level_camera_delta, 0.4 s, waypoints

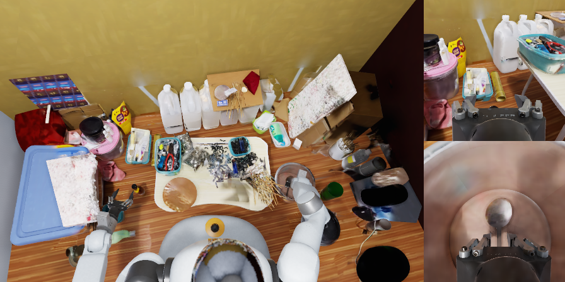R 529 1574 430, 9 97 25, 94 0 -33, 30. L -412 1283 322, 12 50 86, 99 0 -14, 75. Camera 1593, 2 90 43, 100 -2 0

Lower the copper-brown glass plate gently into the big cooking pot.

R495353489500500500501 L500500500500500500501
